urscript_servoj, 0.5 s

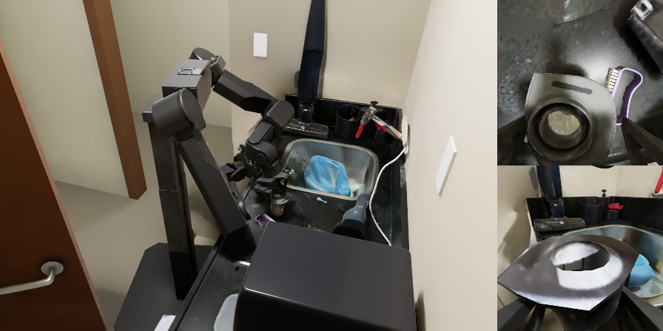R joints -28 16 110 -107 -31 -57 -9, 341 122 94, 64 76 -7, 77 -64 0, 65. L joints 59 2 -102 104 64 79 -67, 425 -112 94, 25 -14 -96, -51 -86 0, 99. Torso joints 0. Base. Camera 408 -1183 959, -7 82 -56, 100 8 0
servoj([-0.4814, 0.2736, 1.9126, -1.8629, -0.5491, -0.9937, -0.1521]) # right
rq_move(89) # right
servoj([1.0245, 0.0372, -1.7737, 1.8171, 1.1087, 1.3815, -1.1702]) # left
rq_move(3) # left
set_torso([0.000])
set_base([0.000, 0.000, 0.0000])

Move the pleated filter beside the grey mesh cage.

rq_move(108) # right
servoj([1.0245, 0.0322, -1.7738, 1.8171, 1.1087, 1.3815, -1.1702]) # left
rq_move(21) # left
set_base([0.000, 0.000, -0.0004])
